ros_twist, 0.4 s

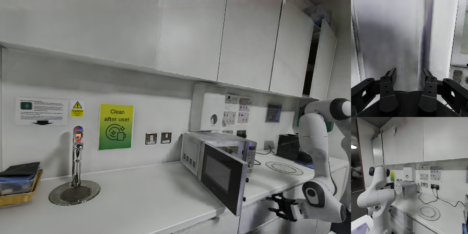R 287 311 -61, 91 0 -42, 42 0 91, 45. Camera -194 1327 489, 84 -53 -10, -52 -85 10

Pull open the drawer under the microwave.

twist: {linear: {x: 0.026, y: -0.002, z: -0.013}, angular: {x: 0.00, y: 0.00, z: 0.00}}
gripper: {position: 0.045}
